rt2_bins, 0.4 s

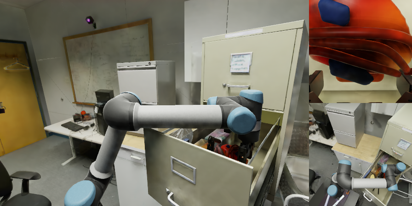R 407 -564 233, 0 -2 -100, 97 -24 0, 85. Camera -253 -547 645, 82 52 -24, 53 -85 -5

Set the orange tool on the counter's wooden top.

0 128 128 127 128 128 128 1
